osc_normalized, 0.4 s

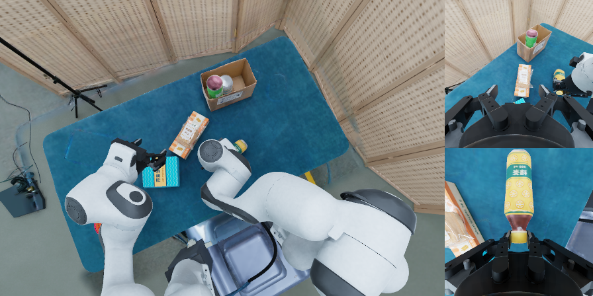R 368 -62 116, -1 1 -100, -97 -23 1, 29. L 495 104 329, 41 -49 -77, -76 -65 0, 85. Camera 251 -37 1101, 17 -9 -98, -45 -89 0

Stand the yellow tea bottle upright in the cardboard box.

[0.216, -0.231, 0.418, 0.151, 0.025, -0.041, 1.00, 0.000, 0.000, 0.000, 0.000, 0.000, 0.000, -1.00]
